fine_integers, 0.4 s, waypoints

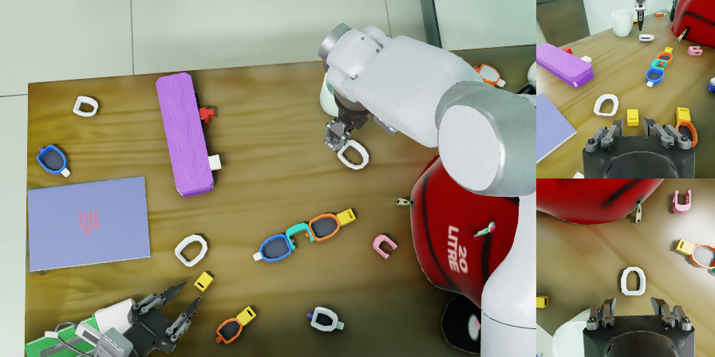R 526 -132 58, -3 -2 -100, -68 73 0, 58. L 281 161 40, 57 -55 -61, -69 -73 1, 33. Camera 121 43 1229, 28 -2 -96, -9 -100 0
52609,-13208,5812,11332,-28926,179,5834,28108,16076,4042,23780,-9426,11569,3276

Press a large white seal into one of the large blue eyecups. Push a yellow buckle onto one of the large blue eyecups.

51968,-13564,4849,11339,-28931,150,5812,28499,15644,3210,23782,-9410,11568,3246
